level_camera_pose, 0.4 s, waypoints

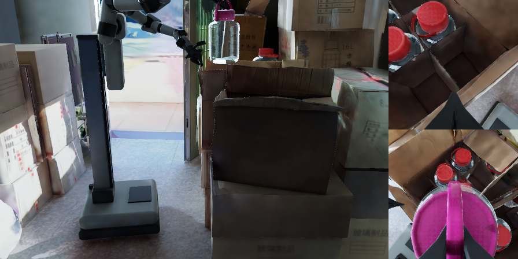R 153 5 1855, 44 77 46, 71 1 -70, 11. L 43 339 2072, 55 70 -46, -65 1 -76, 0. Base. Camera 1370, 0 34 94, 100 0 0
R538501714544577546571501430011 L511585768555570454435501424000 B500500500

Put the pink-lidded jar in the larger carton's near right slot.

R538501714544577546571501430000 L497593770556565448431501427000
